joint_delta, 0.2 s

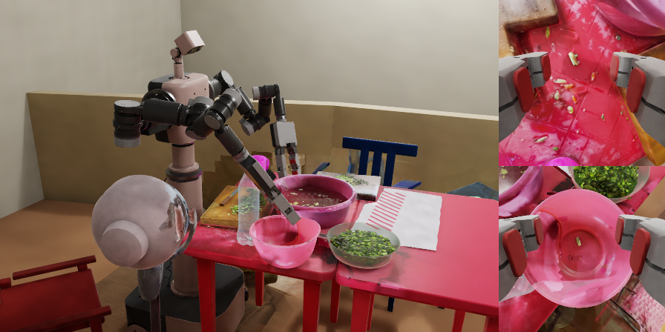R joints -7 100 -44 60 -22 -109 117, 596 -393 173, 45 38 -81, 65 -76 0, 106. L joints -126 -89 138 -115 -29 112 -47, 453 185 60, 27 -29 -92, -36 -92 18, 92. Camera 957 -1736 844, -32 88 -34, 94 35 0

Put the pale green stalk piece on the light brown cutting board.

R498497501499502501498499 L461459512562497528452506
